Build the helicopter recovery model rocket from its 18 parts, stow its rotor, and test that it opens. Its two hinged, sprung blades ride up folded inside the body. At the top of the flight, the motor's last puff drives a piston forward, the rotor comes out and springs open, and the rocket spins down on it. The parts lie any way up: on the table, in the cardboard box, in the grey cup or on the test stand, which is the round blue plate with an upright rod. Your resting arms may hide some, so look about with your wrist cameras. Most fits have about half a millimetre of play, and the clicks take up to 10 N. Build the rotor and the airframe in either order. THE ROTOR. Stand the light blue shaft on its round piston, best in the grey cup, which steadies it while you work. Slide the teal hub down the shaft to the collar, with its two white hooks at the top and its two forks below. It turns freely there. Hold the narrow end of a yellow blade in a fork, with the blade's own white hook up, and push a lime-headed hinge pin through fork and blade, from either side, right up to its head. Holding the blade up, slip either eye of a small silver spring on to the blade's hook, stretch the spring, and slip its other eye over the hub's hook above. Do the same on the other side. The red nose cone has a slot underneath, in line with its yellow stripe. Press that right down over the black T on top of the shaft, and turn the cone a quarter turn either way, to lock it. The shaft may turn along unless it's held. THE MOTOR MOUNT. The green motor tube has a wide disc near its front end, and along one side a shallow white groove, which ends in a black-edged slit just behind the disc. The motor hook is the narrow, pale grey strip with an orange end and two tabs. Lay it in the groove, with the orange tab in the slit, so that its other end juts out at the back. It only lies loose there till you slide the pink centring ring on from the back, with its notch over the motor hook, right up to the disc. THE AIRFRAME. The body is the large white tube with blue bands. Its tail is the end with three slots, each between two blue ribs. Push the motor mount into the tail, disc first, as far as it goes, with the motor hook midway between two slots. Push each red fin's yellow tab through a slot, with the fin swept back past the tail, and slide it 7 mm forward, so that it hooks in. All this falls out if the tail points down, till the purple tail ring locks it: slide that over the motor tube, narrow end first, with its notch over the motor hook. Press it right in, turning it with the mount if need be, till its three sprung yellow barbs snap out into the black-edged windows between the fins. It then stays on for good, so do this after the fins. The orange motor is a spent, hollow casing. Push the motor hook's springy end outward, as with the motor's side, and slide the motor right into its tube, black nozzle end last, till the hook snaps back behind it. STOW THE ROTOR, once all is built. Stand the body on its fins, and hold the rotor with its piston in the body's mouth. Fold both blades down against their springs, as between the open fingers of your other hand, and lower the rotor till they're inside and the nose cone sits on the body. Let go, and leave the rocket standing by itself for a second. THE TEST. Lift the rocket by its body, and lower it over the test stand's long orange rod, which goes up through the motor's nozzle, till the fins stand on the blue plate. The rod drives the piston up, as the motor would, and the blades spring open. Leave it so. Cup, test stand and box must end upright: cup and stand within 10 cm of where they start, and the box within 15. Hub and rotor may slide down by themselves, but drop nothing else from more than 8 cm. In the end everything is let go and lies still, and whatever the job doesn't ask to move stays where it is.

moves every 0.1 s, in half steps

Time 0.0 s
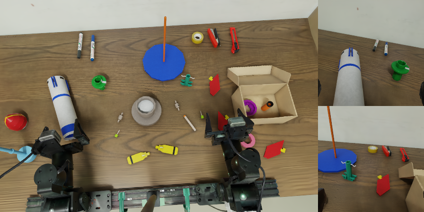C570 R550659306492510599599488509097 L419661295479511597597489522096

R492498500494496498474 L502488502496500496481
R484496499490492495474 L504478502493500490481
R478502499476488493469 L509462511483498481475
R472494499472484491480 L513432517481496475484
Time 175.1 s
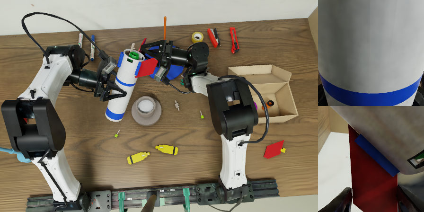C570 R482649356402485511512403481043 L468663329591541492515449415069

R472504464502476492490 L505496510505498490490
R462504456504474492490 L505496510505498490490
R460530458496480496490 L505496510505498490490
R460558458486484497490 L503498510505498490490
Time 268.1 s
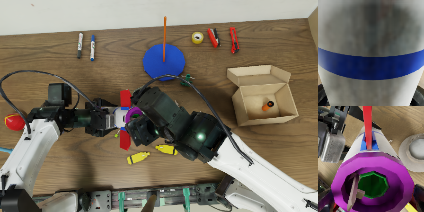C570 R482640293445577532575529560077 L461669304576561521500532405069

R496496502 L496506500
R496496502 L496504500
R502474502504500506500 L496504500
R508450502507500510500 L496506500
R518436499507500510500 L496504500
R524424495509500511500 L496504500
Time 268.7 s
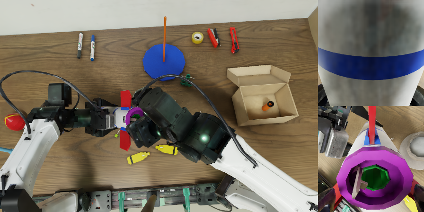C570 R483638291444577531574529561077 L461669304576561521499533406069

R518438497508500508500 L498504500
R514462501506502504500
R510482503502502500500
R508490502500502500500
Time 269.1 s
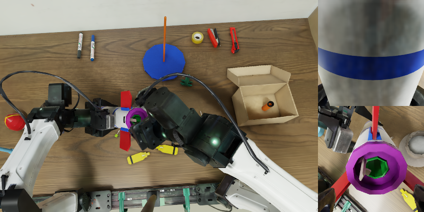C570 R485635289444577530574529561077 L461670304576562521499533406069

R506486506
R504484508
R504484508
R504484508
R504484508
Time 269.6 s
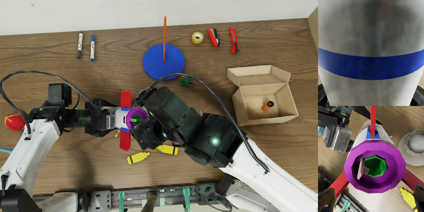C570 R486635289444577530574529561077 L461670304575562521499533406069

R502484506
R500484504
R500488502
R500492502
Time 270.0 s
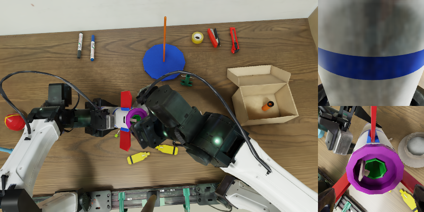C570 R486633290444577531574530561077 L461670304575562521499533406069

hold
hold
hold
hold
L492512506503500510490
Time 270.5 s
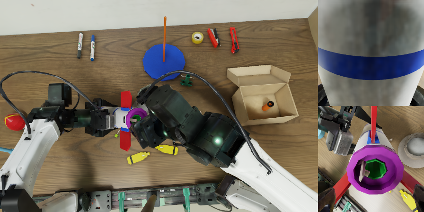C570 R486633290444576531574530561077 L461670304575562521499533406069

L483526513509498518490
R500500500500500500495 L471544519516498531490
R500500500500500500495 L463556518518498541490
R507512518500504494481 L457558516520500547490
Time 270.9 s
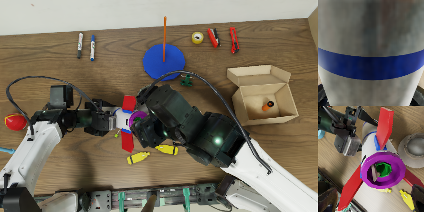C570 R486633290444576531574530561068 L457676307566570527495540408068

R514524539501508486483 L453556518519500549490
R527530559503510482485 L463538512514500537490
R534536572503510478492 L476522507509500524490
R540538576503510476500 L488510503505500514490
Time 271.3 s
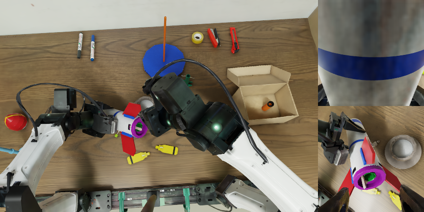C570 R491635299451580535579525556049 L453682308555578530487543411069

R544534576503510476500 L492502506506500508490
R550534575501510476500 L494498504504500506490
R554536573501508476500 L496496506504500504490
R537530552501504480500 L496496506
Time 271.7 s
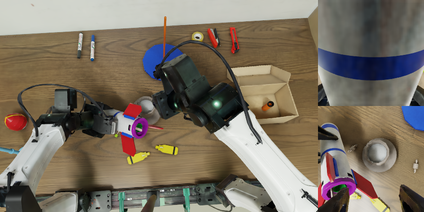C570 R499639310461584539585516551049 L453683307553579530487543411069

R542530548499504480500 L496496506
R549532551497506480500 L498496506
R561534563497508480500 L498494504
R544532546497504482500 L500496504
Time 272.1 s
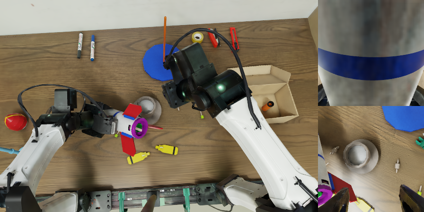C570 R508641318469586540588510547049 L452683308552579531486544411069

R548534543497504482500 L500496502
R556534543495504482500
R569536552493508480500
R550534541493504484500
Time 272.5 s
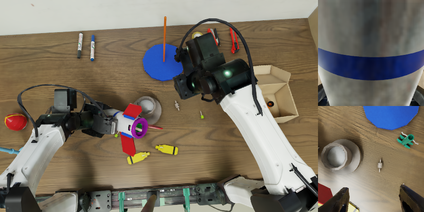C570 R517644325477589539590505543049 L452682308552579531486544411069

R552534537493502484500
R560534535491502484500
R574538542491506482500
R554534531493504484500
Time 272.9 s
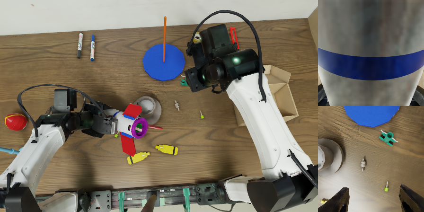C570 R527647331484591538592500539049 L452682308552579531486544411069

R557536527491502486500
R565534525489502485500
R581540530487504483500
R557536523489502487500
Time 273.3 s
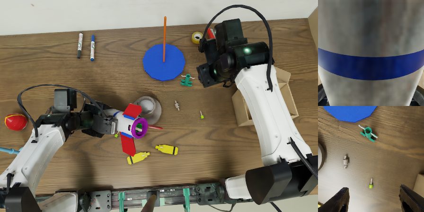C570 R538650334490593534593497536049 L452682308552579531486544411069

R559536519489502487500
R567536518487502487500
R581540518485504487500
R561538513487502489500
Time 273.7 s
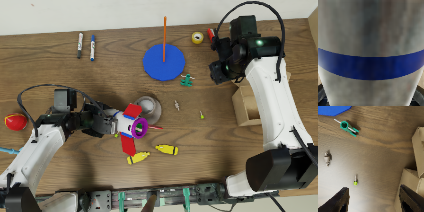C570 R549653337495595530594494533049 L452682308552579531486544411069

R560538509487500489500
R568538508486502491500
R582542508484504491500
R562540505484502491500
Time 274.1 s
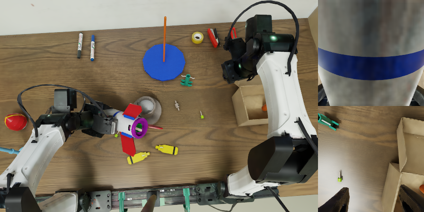C570 R561656338499596526595492530049 L452682308552579531486544411069

R560540501484500491500
R566538497484500493500
R584542494482504493500
R562540495484502495500
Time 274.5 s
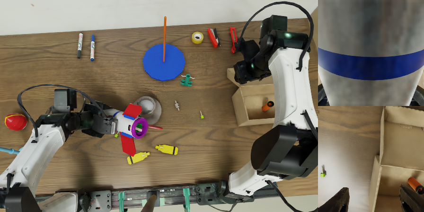C570 R572659338503598521596491528049 L452682308552579531486544411069

R560540493484500495500
R565540489482500497500
R579544484480502497500
R559540487484500497500
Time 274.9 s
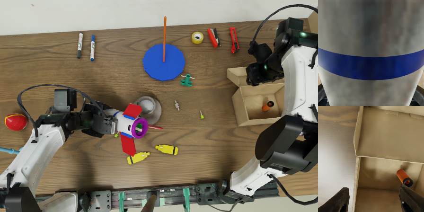C570 R583662336504599515596492526049 L452682308552579531486544411069

R557542485484500499500
R563540479484500501500
R577546474480502501500
R555542479484500501500
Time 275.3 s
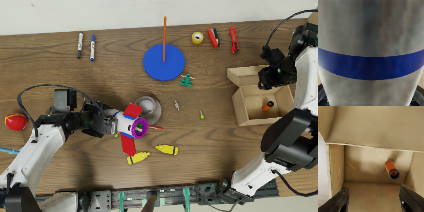C570 R594665332505599510597493523049 L452682308552579531486544411069

R551542479484498501500
R551538473486498503500
R558540471484500505500
R549540473486500505500
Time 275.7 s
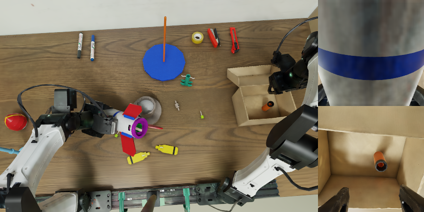C570 R603668329504600506597495522049 L452682308552579531486544411069

R533544480488498503500
R521546481488498503500
R513548479488498505500
R511552479488500505500
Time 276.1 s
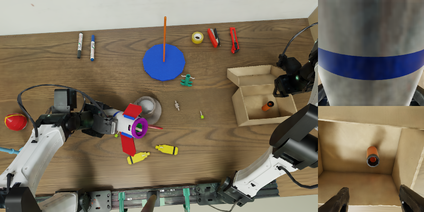C570 R607669326504600505597495522049 L452682308552579531486544411069

R507556478486500505500
R503556478486500507500
R499552480486498505500
R501546488490500503500
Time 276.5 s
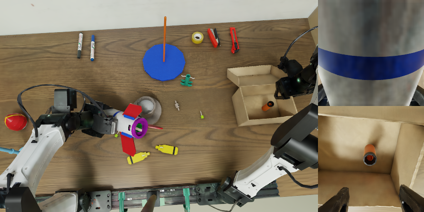C570 R609671325504600504597495522049 L452682308552579531486544411069

R500540494492500504500 L502500500
R500536496494500504500
R498536494492500504500
R496536492492500504500
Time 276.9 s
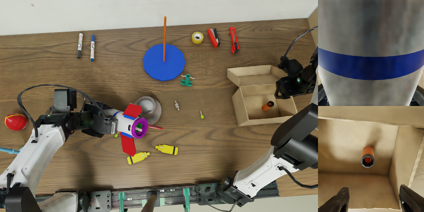C570 R609671326504600506597494522049 L452682308552579531486544411069

R497536490492500506500
R495536490490500505500
R495536490490500505500
R495534490492500504500
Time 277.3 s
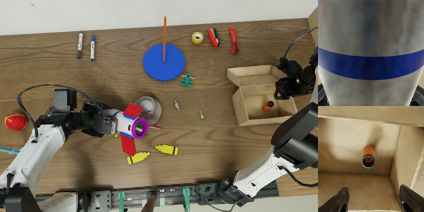C570 R609673326503600504597496522049 L452682308553579531486545412069

R496526494494500504500
R498512496
hold
hold
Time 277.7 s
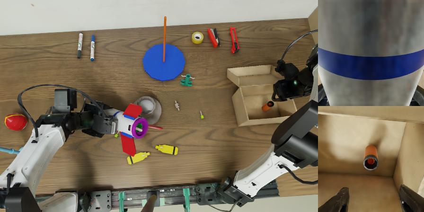C570 R609675325502600502597497522049 L452682308553579531486545412069

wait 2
R496506504500502500500
R489516509500506500500
R489540509500514500500
R494556504498520500500
R492552500498520502500
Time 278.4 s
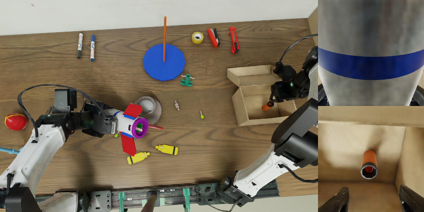C570 R609681326503600503598497517049 L452682308553579531486544412069

R490546499498514502500
R492536502500510500500
R492532502498508500500
R492528502498506500500
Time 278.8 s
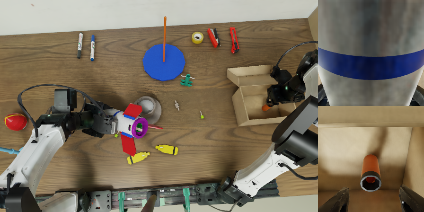C570 R609687325502600502599497513049 L452682308553579531486544412069

R492524504
R492522504
R492520504
R492518504
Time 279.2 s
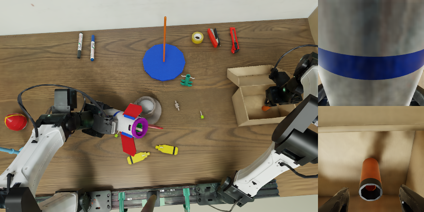C570 R609691325503600502599497512049 L452682308553579531486544412069

R492516504
R494514502
R494510504
R494508504
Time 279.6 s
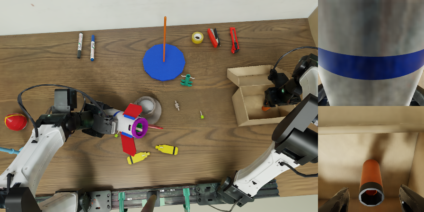C570 R609692325502600502599497512049 L452682308553579531486544412069

R494504504
R494504504
R494504504
R494504504
R496502504
R494502504
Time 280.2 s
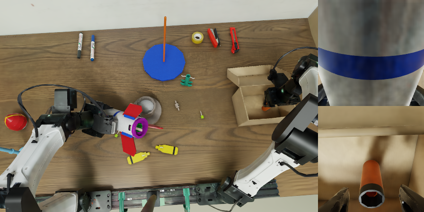C570 R609692325503600502599497511049 L452682308553579531486544412069

R496502504
hold
hold
R500500500500500500460
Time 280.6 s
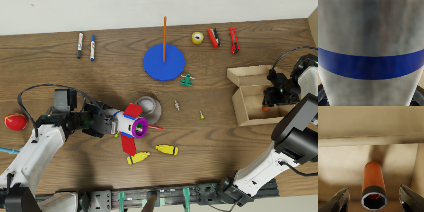C570 R608693325503600502599497511038 L452682308553579531486544412069

R500500500500500500460
R500500500500500500473
R500500500500500500478
R500500500500500500478
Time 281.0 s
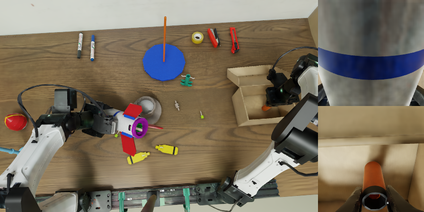C570 R608693325503600502599497511023 L452682308553579531486544412069

R500500500500500500478
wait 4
R506462508506500496490
R513424519513500491490
R503384522516498495490
R497346528522496495490
R471358527528490497490
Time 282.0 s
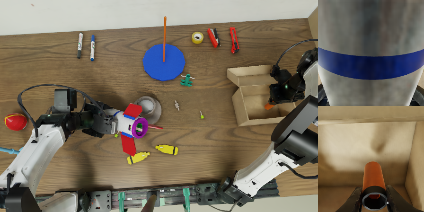C570 R608683325502600501599498511023 L452682308553579531486544412069

R445382525534482498490
R433414517530478502490
R420432502528476505490
R418438500530476508490
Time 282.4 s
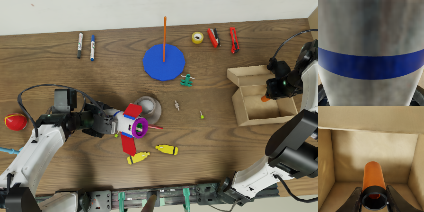C570 R598673327501599512598496520023 L452682308553579531486544412069

R420438500530476508490
R416434500534474508490
R412438497534474508490
R422444494530476508490
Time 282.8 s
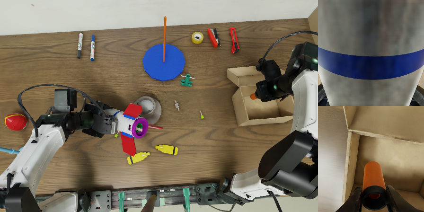C570 R585667326496597524595496530023 L452682308553579531486544412069

R420446490532476508490
R417450486532474508490
R421452484530474508490
R421452482532472510490
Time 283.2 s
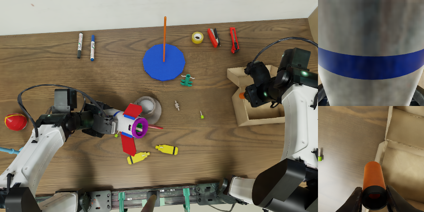C570 R574663323491593535592495539023 L452682308553579531486544412069

R417456476532472510490
R417460474530472510490
R415460470531470512490
R414464465531468512490
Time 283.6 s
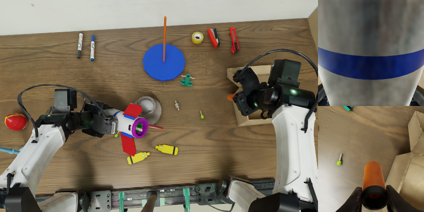C570 R562660318482588545587492549023 L452682308553579531486544412069

R422468466529470512490
R420468466531466512490
R416472464533464514490
R428474468527468511490
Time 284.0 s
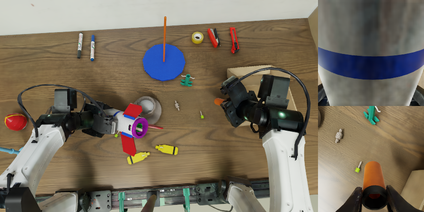C570 R550659312471580552579489560023 L452682308553579531486545412069

R426474468529466514490
R421474472531464514490
R412476465533458516490
R412472467535456518490
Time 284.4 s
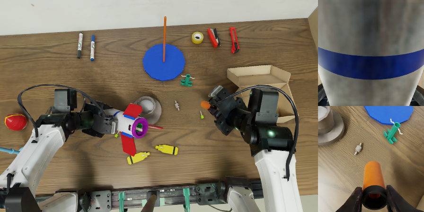C570 R539657308458570557569483571023 L452682308553579531486545412069

R414474465535454518490
R416476462535454518490
R418476456533454518490
R420474450533452518490
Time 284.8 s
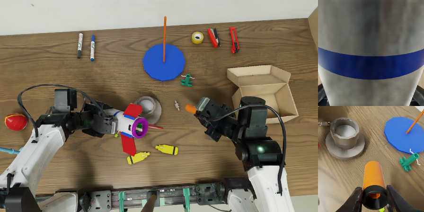C570 R527656304441557557554475580023 L452682308553579531486545412069

R425474446533452518490
R427476442533452518490
R431478436531452518490
R435480433529452518490
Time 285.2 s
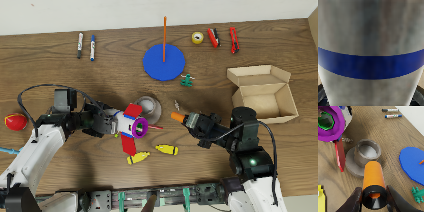C570 R516655296425543550537466586023 L452682308553579531486545412069

R441482433529454518490
R451484437525458515490
R461484444521464513490
R464486458517474511490
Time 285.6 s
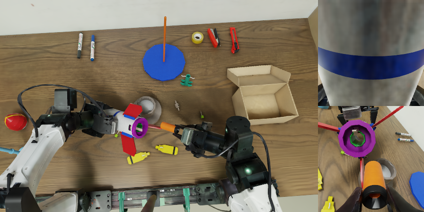C570 R509655288414532540524457587023 L452682308553579531486545412069

R467488470514480509490
R473494479508488506490
R479496487504494506490
R484498491
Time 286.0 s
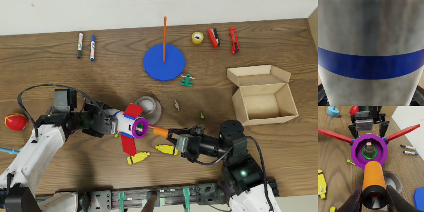C570 R504655285410528534518453587023 L452682308553579531486545412069

R488500497
R490500501498500500490
R490502505
R494500506
